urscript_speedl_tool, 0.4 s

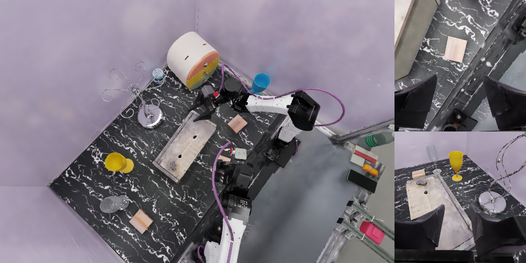R -8 816 318, -89 0 -45, -45 1 89, 49. L 152 852 74, 7 78 62, 100 -1 -10, 88. Camera 1056, 1 96 28, 100 -1 0

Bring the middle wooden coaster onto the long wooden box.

speedl(in_tool([0.000, 0.000, 0.000, 0.00, 0.00, 0.00]), a=5) # right
rq_move(116) # right
speedl(in_tool([-0.043, -0.001, 0.104, -0.11, 0.01, 0.18]), a=5) # left
rq_move(7) # left
